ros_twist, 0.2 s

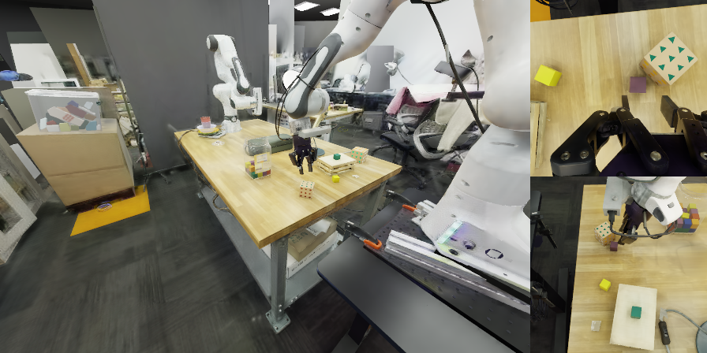R 494 6 78, -34 5 -94, 17 99 0, 44. Camera 14 572 461, 71 -51 -49, -59 -81 -3

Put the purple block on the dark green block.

twist: {linear: {x: -0.012, y: -0.002, z: -0.029}, angular: {x: -0.02, y: -0.03, z: -0.05}}
gripper: {position: 0.036}
